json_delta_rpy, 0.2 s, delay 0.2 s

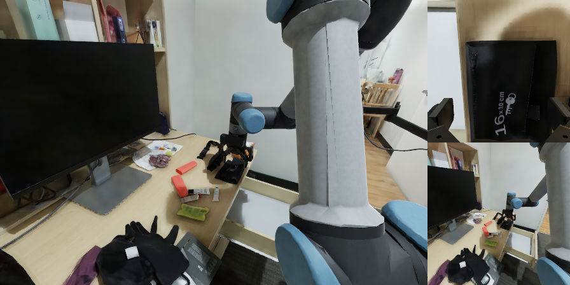R 400 402 64, -1 0 -100, 2 100 0, 85. Camera -303 222 533, 82 33 -46, 40 -92 6

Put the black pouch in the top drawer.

{"arm": {"position": {"x": -0.2, "y": -0.2, "z": -8.5}, "grip": 1.00}}
